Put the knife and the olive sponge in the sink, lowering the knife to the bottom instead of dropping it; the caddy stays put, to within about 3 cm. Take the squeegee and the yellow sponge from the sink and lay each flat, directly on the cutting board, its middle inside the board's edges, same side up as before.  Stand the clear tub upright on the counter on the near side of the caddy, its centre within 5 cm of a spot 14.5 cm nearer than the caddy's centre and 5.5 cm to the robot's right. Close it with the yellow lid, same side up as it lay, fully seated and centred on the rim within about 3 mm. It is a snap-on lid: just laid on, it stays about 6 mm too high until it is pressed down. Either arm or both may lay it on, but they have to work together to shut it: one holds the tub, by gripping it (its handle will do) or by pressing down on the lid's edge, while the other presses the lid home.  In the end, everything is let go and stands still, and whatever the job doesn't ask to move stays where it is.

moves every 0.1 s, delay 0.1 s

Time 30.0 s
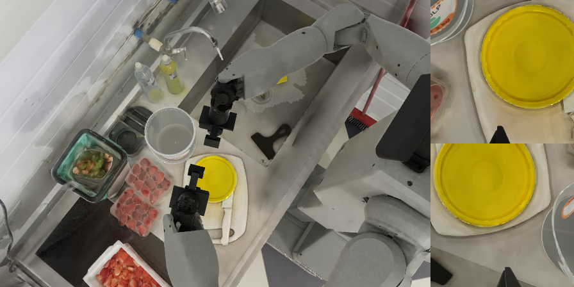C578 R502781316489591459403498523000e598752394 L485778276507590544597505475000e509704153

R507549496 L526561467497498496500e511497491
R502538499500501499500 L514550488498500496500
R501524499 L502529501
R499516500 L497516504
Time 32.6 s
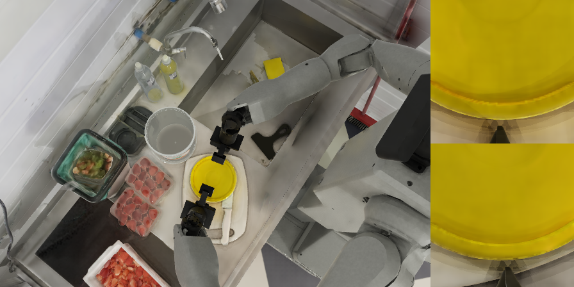C578 R505820314484591461407500537000e612771382 L488821270516591539593499463000e507718158

hold
R500500500 L500501500
R499502499 L500503501
R499504499 L500504501
R499505498 L501506501
R501505498 L501505502
R500505498 L502503502
R500503498 L502501501
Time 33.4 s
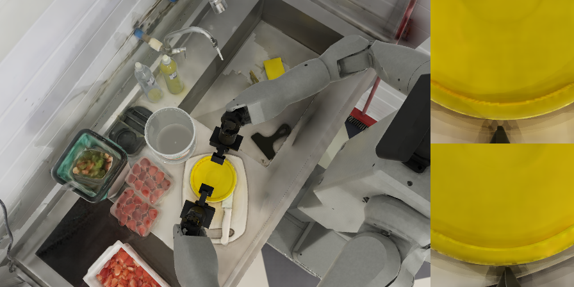C578 R505821314485591461407500537000e612772381 L488821270516590539593499463000e507718158

R501503498e502504496 L502500501
R500503498e502504496
R501503498
R501503498 L500500501
R500502498
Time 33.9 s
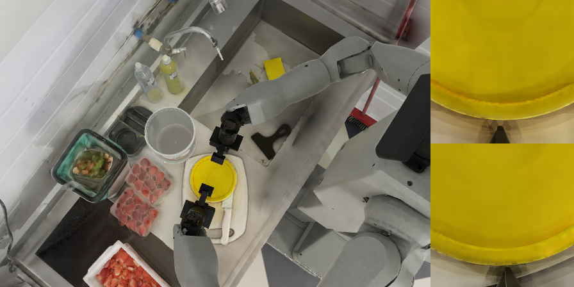C578 R505821314485591461407500537000e612772381 L488821270516591539593499463000e507718158

R500500500 L500500500
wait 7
R500499499 L500499501
R499497498 L501498503
R498497495 L502499505
R497498493 L503499507
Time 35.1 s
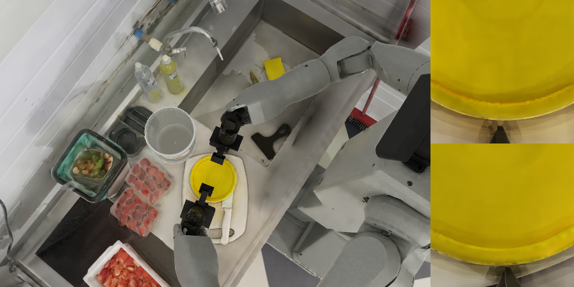C578 R505821314485591461407500537000e612772381 L488821270516591539593499464000e507718158

R496498490 L503499509
R497498490 L504499510
R498499491 L504499509
R500499491e499504493 L504499508
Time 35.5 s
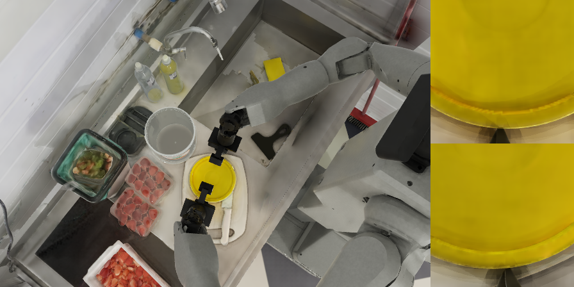C578 R503821314484591463408499539000e610773380 L488821271515592537594499465000e506719159

R501498491 L504499508
R502498490 L504499508
R503500491 L504499507
R502500491 L504499508
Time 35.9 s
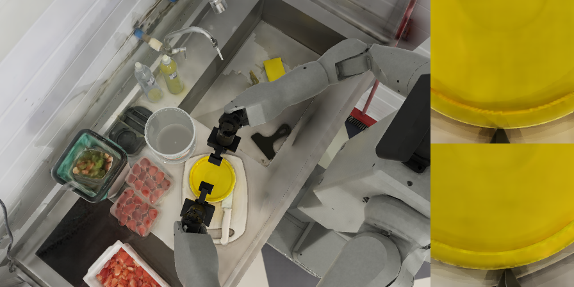C578 R503821314483592463408499539000e610773379 L488821271515592537594499465000e506718159

R503500491 L504499508
R503500491 L504499508
R502485491 L504485507
R502471492498497500500 L504471507502500500500
R501454492498496500500 L506454506
R497441493498496501500 L502442508504499500500
R496437493498496502500 L502438508504499501500
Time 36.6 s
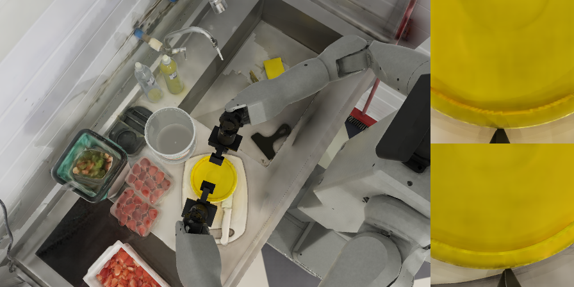C578 R504812314485592464407500538000e608770382 L489812271514592536594499466000e507715157

R498439492498496502500e484485508 L505440506503499500500
R500441491498496501500e484486507 L507441505503499499500
R501443490498496501500 L505441506503499500500
R498444492498495501500 L502441508503499500500
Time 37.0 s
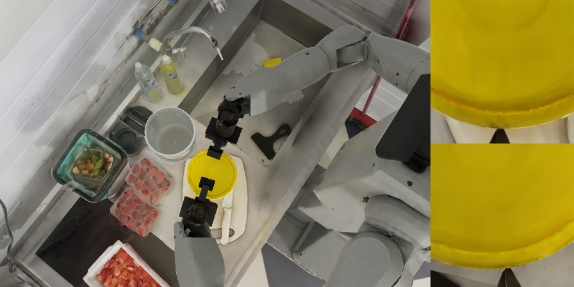C578 R502791315484592463407498536000e603763386 L489791271511592537595501470000e510706152

R493441496498495502500 L499442512504500500500
R482452508498495501500 L489453524504500500500
R474463517498495501500 L481465533503499500500
R466480525499495501500 L474482542503499500500
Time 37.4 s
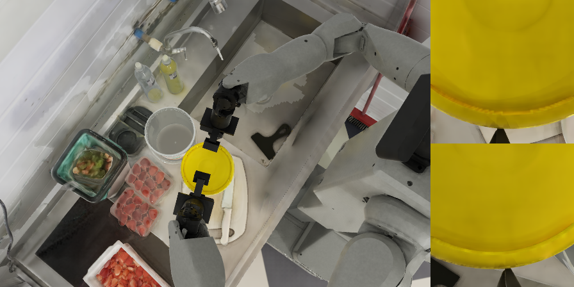C578 R495771319484591462405496530000e595754391 L482772276507592538597503475000e508703153

R464492528499496500500 L473492545504501500500
R465498528498497500500e482479503 L472498545503501500500
R465498527498497500500e481478502 L470498544503500499500e476534539
R466496528499496500500 L470496544503500500500e478532539
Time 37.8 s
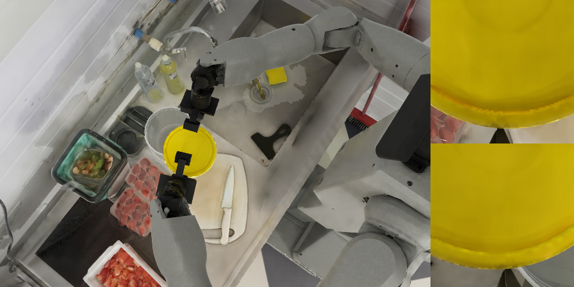C578 R483773332485591462404495528000e589748391 L471772288505592539597505477000e500712164

R465495526499497500500 L473501543503500499500
R471498518498498500500 L482511533
R478500513 L487507528502502498500
R486501504497498500500e490490498 L490501521
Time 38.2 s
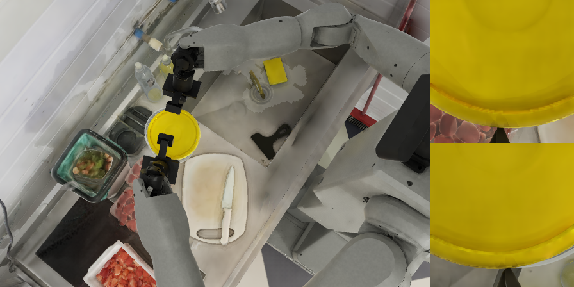C578 R470774345485592463404495526000e582742391 L460774301504592540598505479000e494721176

R490501500498498500500e492490500 L493500517
R495498497 L498499513
R495494496 L501498511
R497494492497498500500 L503497508
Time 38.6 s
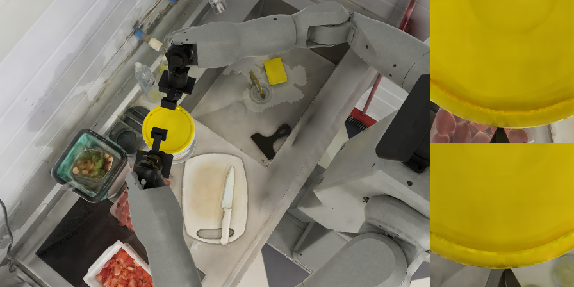C578 R467777349485592463404495526000e580740390 L455776305503591541598506479000e492723181

R499493490497498500500 L505497506e497496503
R500493489497498500500 L506496505e497495502
R501493489497498500500 L505493506
R501493489498498500500 L503491506
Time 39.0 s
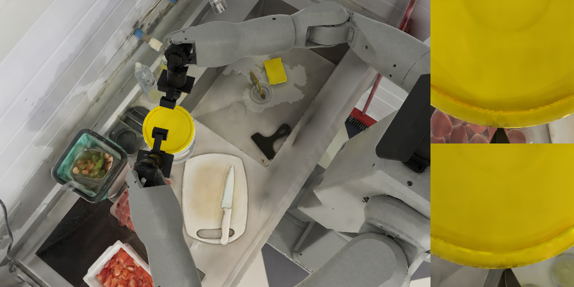C578 R466777349485592463404495526000e580740390 L456778305504592540597505478000e491723182

R501493489 L504492506
R500493489497498500500 L504493505
R500492489497498500500 L504494505
R501495489 L504494505
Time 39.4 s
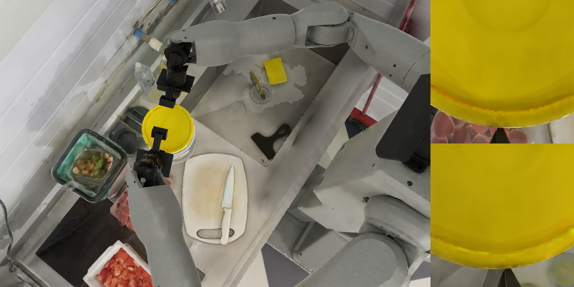C578 R466776350485592463404495526000e580739390 L456777305504591540597505478000e491723182

R501495490 L504495504
R501495490 L504495504
R501495490 L504495505
R502496491 L504496502
R502497493 L504497500
R502500494 L503500499
R502502496 L503503499
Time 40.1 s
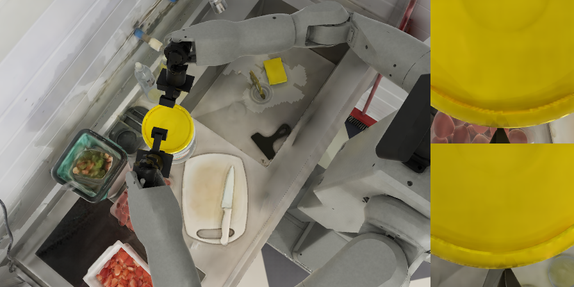C578 R466776349485591462403495525000e580740390 L456777305504591541597505477000e491722181

R502505498 L502504499
R503507498 L502505498
R503505500e503496505 L501504497
R503503502e503494506 L500502496
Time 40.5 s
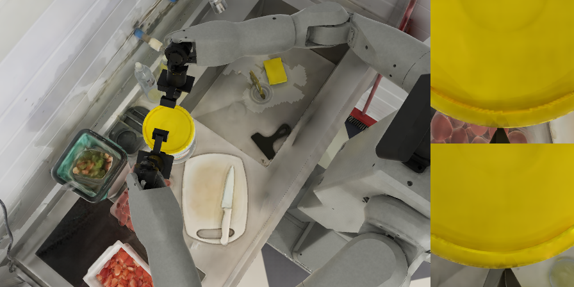C578 R466778349485591461403495525000e580740390 L456778305505591542597506477000e491722181

R503500505 L499501495e500491496
R501497507 L499500493e499490495
R501491509500501499500 L498490492499500498500
R502487511500501497500 L494479492499499498500
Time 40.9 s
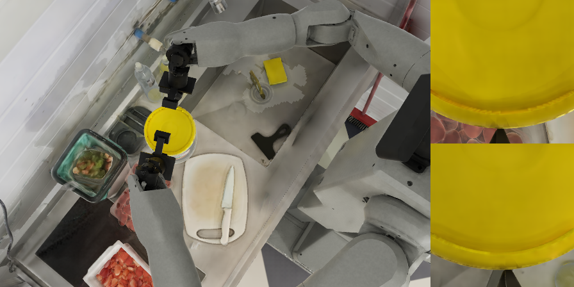C578 R468779348486591460403496523000e581739391 L458780304507591542597504476000e491721180

R500480506500501497500 L496478498499499497500
R498476501500501497500 L498479506499499497500
R495484493e490484501 L502489515
R493493485e490488498 L504498521
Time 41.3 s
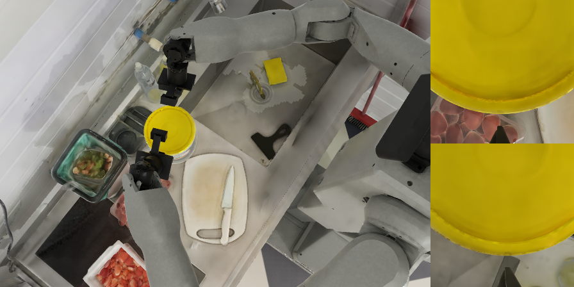C578 R468773348490590458403500523000e579736392 L457773304510591541597501476000e490719181

R494500488 L504507515
R497504491 L502512505
R500507499 L499512498
R500507503 L498510496e499495498
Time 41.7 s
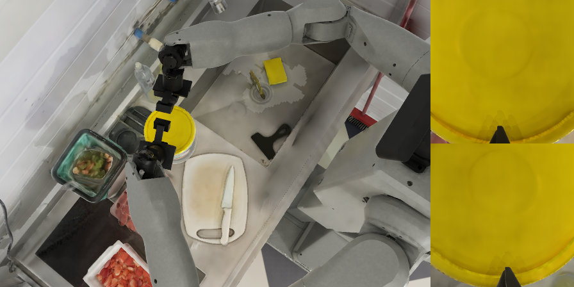C578 R466771342490590458403499522000e576733390 L459774311510590542597500475000e488721186

R500505506 L498506497e499494498
R500503506 L497499497
R501501505 L494495497
R501501505 L496499496
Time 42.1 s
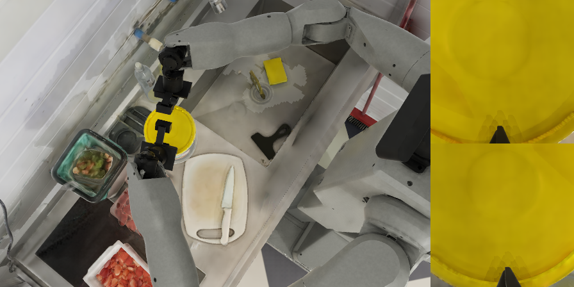C578 R466772342490590458403500523000e576734390 L460777311512590541597499475000e488720186

R500501504 L496500496
R500501503 L497500496
R500501502 L498499498
hold
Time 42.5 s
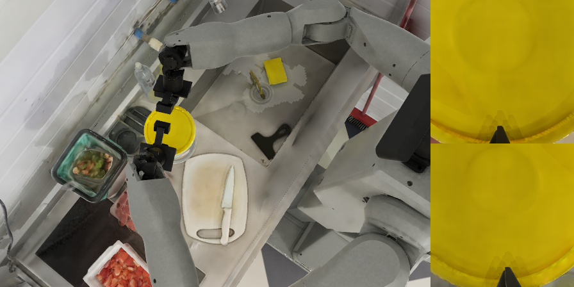C578 R466773342490590459403500523000e576734390 L459777310511591541597499476000e488720185

Re500495502
L500501500
R500501501 L501505500
R499501500 L500506500
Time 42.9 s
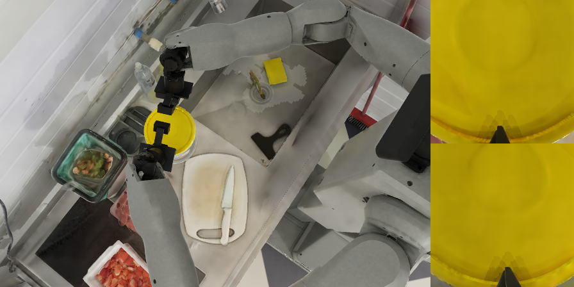C578 R467775343491591459403501523000e576733391 L459776310511591541597499476000e488720185

R499504499 L501507500
R500509499 L501507500
R500510499 L501507500
R501510499 L501506501
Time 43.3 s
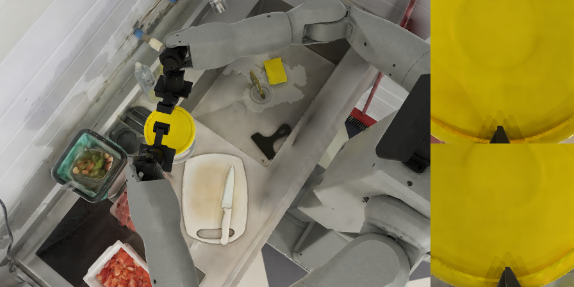C578 R466775343490591459403500524000e576734391 L459778310511590541597499476000e488720185

R501509499 L500507500e498495501
R500506500 L500507500e498494500
R500506499 L501506499
R500506499 L501506499
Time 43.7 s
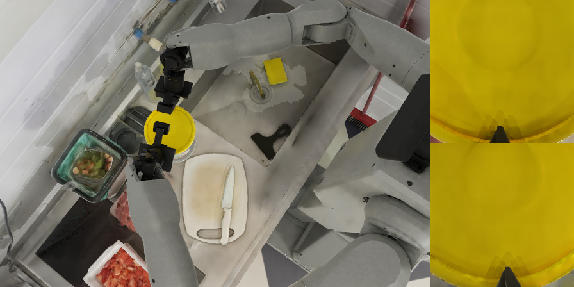C578 R466777344490590459403500524000e577735390 L458778310511590542597500475000e488719185

R500506499 L501508499
R500500500 L500500500
R500500500 L500500500
hold
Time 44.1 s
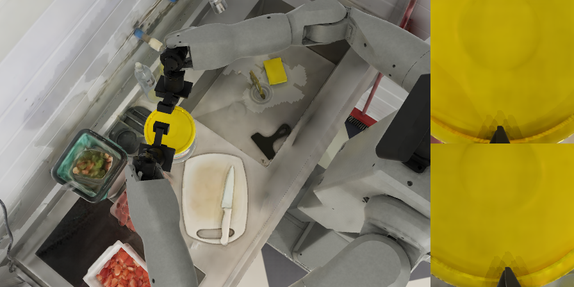C578 R466777344489590459403500525000e577735390 L458778310510590542597500476000e488719185

L501503500
L501503499
L501503499
L501503499
L501502499
hold
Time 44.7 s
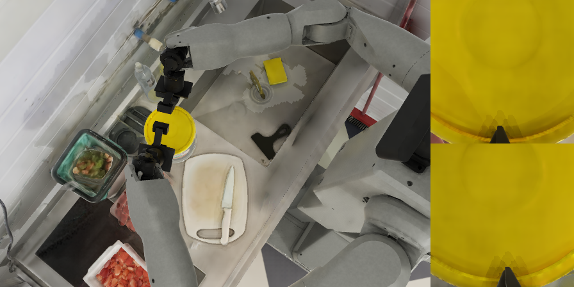C578 R466777344490591459403500524000e577735390 L458778310510590542597500476000e488719185

hold
R502489502 L500493498
R505477505 L500484496
R522484508502499500500 L506481490
R537495512504499500500 L509480484
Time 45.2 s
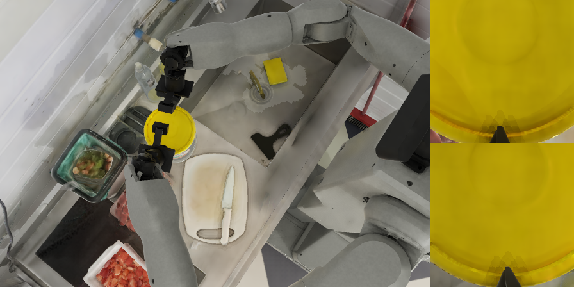C578 R468775344491591460403501523000e579734392 L459777309511591540597499476000e488718184

R555511517505498499500 L519489473501499501500
R565522521506498498500 L527498465500498501500
R572529521506497498500 L533505459499497500500
R573527522506498498500 L535508456498497499500
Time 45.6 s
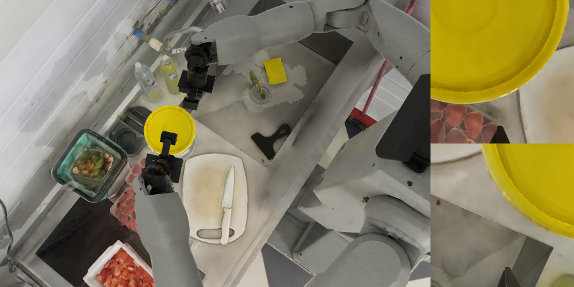C578 R487777349492593465402499520000e593734403 L466773299508591541597501478000e493713174

R571522527504499499500e566500529 L534508457498498499500
R571520533e571498526 L533509458499498500500
R566517539500502500516e574498522 L533512459499497500514
R550513531500503500516e558499515 L523508474499498499509
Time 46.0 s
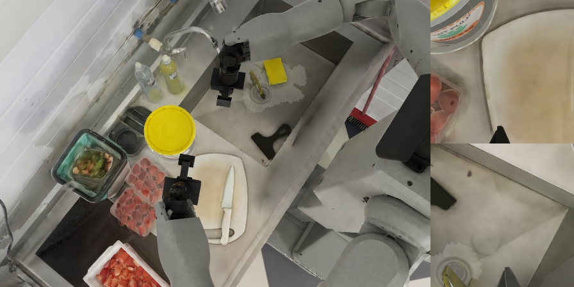C578 R511786357495595470402500518001e614735412 L479777283507592539598501482000e503708160

R549512533499504500514e559498512 L522509474499499500507
R535508523 L512503487
R533507529496503501519 L521508478500499499512
R522504522496503501519 L516507484500499499513
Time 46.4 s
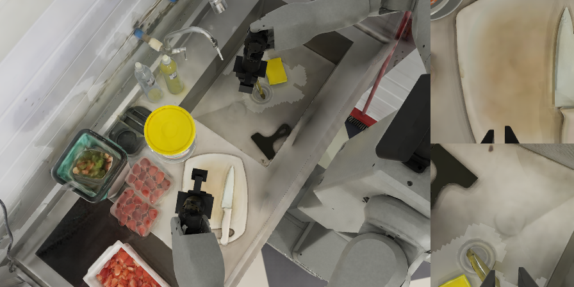C578 R527791369493594468402500521022e636734416 L487781274506592538599500484011e510702151

R530505531496505501511 L519512476499498500508
R525504525497504501500 L514506486
R532507533495505501518 L521511480500499499514
R522503525496504501518 L514507486500500499514
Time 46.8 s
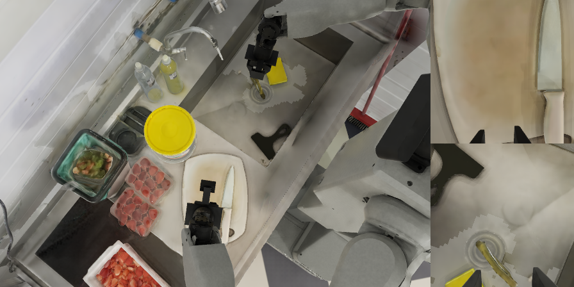C578 R537793380489592463404499526039e649731417 L493785266505593537599501485024e516698147

R529504536495506501511 L519513476499499499508
R538507547493507502520 L521515475500498500511
R547511558492508502519e552486495 L525517472500498500511
R550525563494505500533e543491493 L522516473499498500513
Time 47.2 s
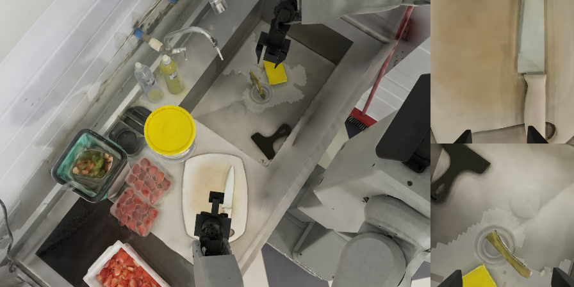C578 R547793392483588456405498532062e661728417 L499791258505593536599499487038e520695143

R546535555494500500523 L516510481500499501508
R536552538496490499513 L512506487500500501508
R527563525499483498500 L509505490500500500505
R510564510501479499500 L506503494500500500505e501491499
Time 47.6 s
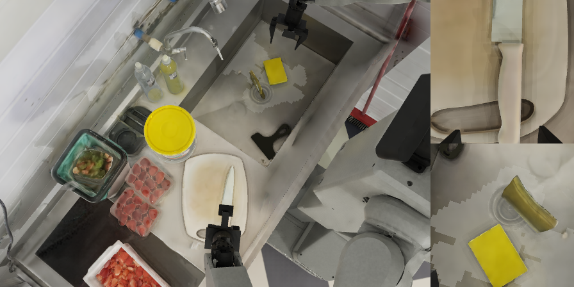C578 R565811416488586451403499523088e669729415 L506797249505594534599499489051e525690140

R500562500502478499500 L505502496e500491500
R495549495502481500500 L506502497
R494538495502485500500e477528490 L508503496
R497525497501490500500e486520492 L504499499
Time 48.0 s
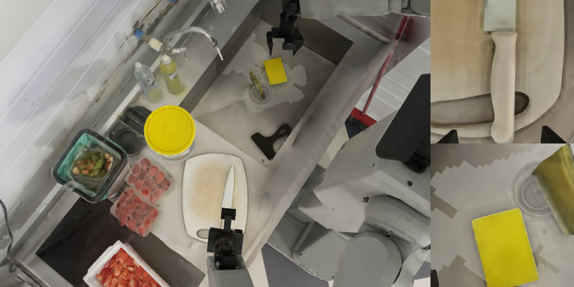C578 R565831415501587451400500498088e660738413 L507798247504594533599499489053e525688140

R499518498500494500500 L500497502
R500511500501496500500 L499497503
R498507501501497500500 L499497503
R498503500 L500497503
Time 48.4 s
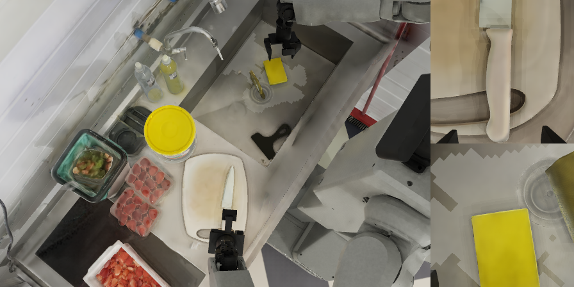C578 R565838415505588453401500490088e656743411 L508798247505594533599499489053e526688140

R498500499 L500497503
R499499499 L500498502
R499499500
R499499500
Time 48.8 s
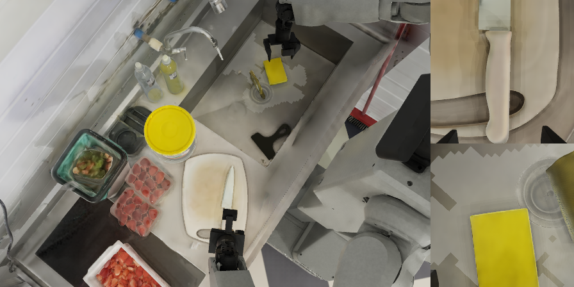C578 R565838415506588453401500489088e655744411 L508798247505594534599499489053e525688140

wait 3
R499513502 L500509504
R498526504 L500519507
R497543506 L502531512
R498555503499499500500 L504540516
R499552500 L505537515
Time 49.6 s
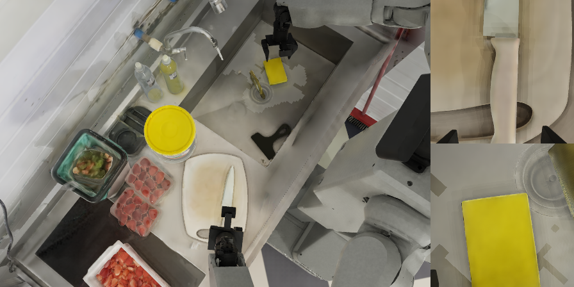C578 R564851419505589454401499488088e649749408 L507807251503594534600500490053e521694142

R498542497 L505531513
R497531498 L504524509
R498527498 L503520507
R499520500 L502515505
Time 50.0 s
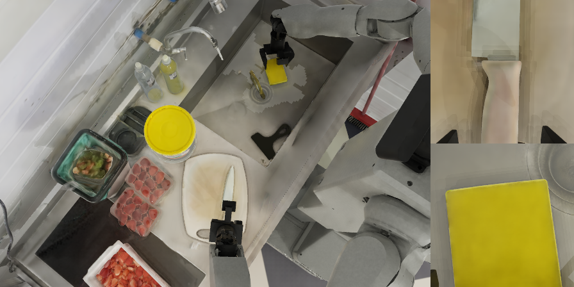C578 R564866418506588453401500488088e642757403 L508816254504594534599500490053e516703146

R500516498 L503512505
R500511498 L503509503
R499508498 L502507502
R499504498500500500476 L502505501500500500460
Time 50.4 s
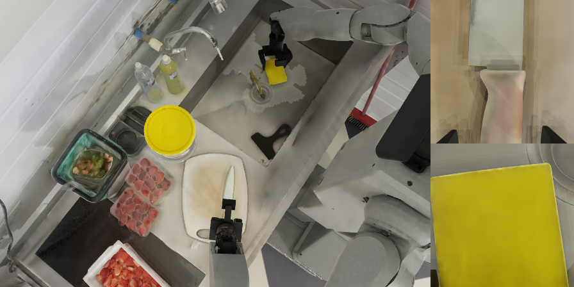C578 R564870419505588453401500488088e638759401 L508819256504594535599499490053e515706148

R500502499500500500476 L501504501500500500460
R500501499500500500487 L502503500500501500469
R501501499500500500494 L502503499500501500485
R500501499500500500494 L502503500500501500485
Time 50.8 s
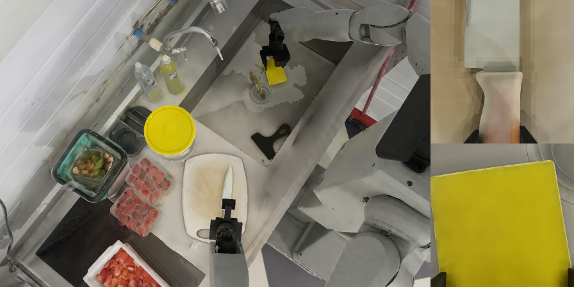C578 R564870419505588453401500488072e638759401 L508819256503594535599500490025e515706148

R501501499500500500494 L503503500500501499485
R501501499500500500504 L502502500
L501502500
L501502499
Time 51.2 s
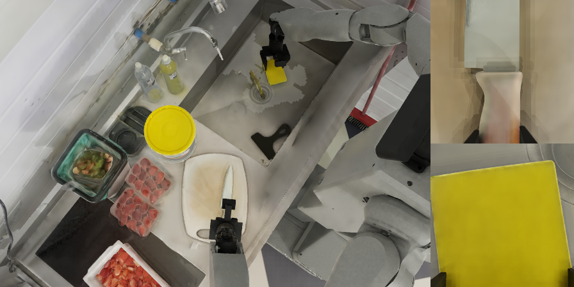C578 R564870419505588453401499488072e638759401 L508819256504593535599500489025e515705148

L501502499
L501502500
L501502500
L502502499
L501502499
L502488502502500500490
L503474504505500499490
L507467523507504499490
L508466540508507499490
L512479561508510499490
L520490573507512498490
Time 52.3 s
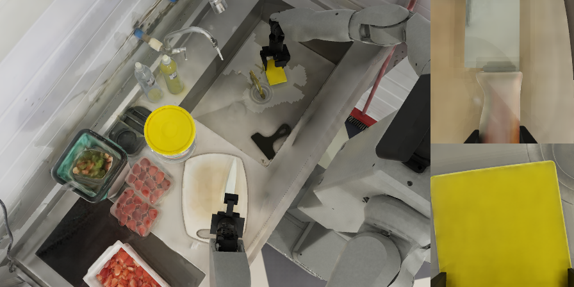C578 R564870419505588453401499488072e638759401 L511808267508590543599499483025e513707150

L523498578505513498490e469558546
L524497584505513498490e469562555
L523498589506514499490e469563563
L529499593505515498490e469563573
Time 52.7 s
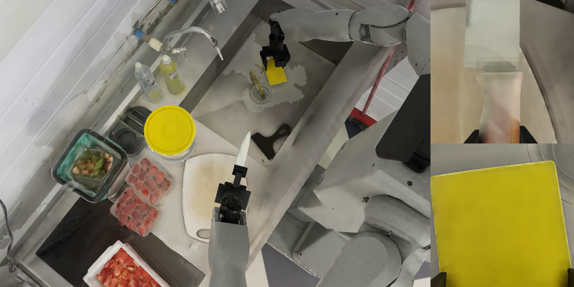C578 R564870419505588453401499488072e638759401 L516808287515588546596499472025e505721161

L531497601506516498490e469563584
L530495610507517498490e469560595
L532495617507518498490e471557606
L534495623507519498490e473552616
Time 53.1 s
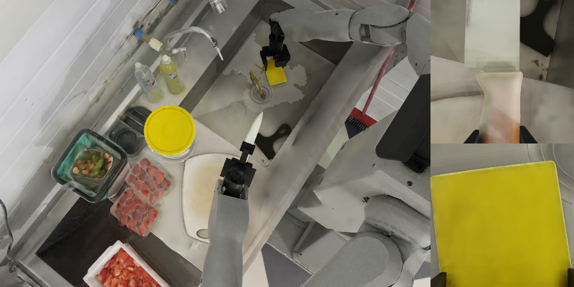C578 R564871419505588453401499488072e638759401 L523809310523585547591498459025e498736180

L533502629506517499490e478551626
L532508635504514499490e483549635
L524521638500506501490e493550641
L519533641496499502490e504551646
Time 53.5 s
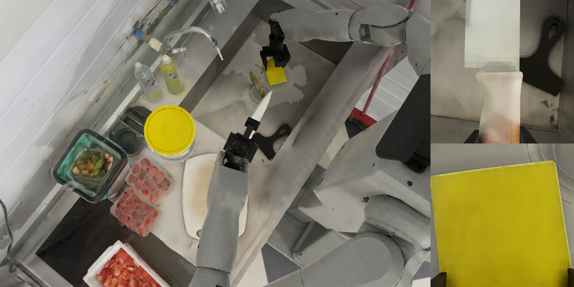C578 R564871419505588453401499488072e638759401 L527811331528584547588498452025e495746200

L510549639491489504490e518556648
L503563638487481506490e533560650
L497576634485475507490e535549652
L493586629482471507490e541542655
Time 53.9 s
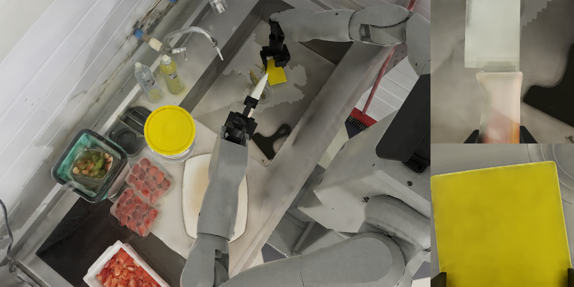C578 R564871419505588453401499488072e638759401 L526818348523586545590499457025e495753218

L489592618483472506490e542534647
L486597607484475506490e544527639
L483598594486479506490e543520628
L479598583489483506490e544515617
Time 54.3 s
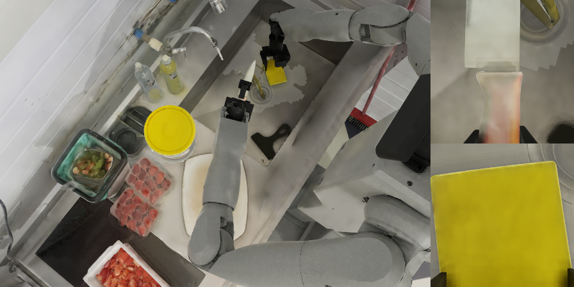C578 R564871419505588453401499488072e638759401 L523833365515590541596497471025e499760238

L480590568491487505490e542512601
L482580556494490504490e539510585
L485567543496493504490e536509569
L489554532498495503490e532508552
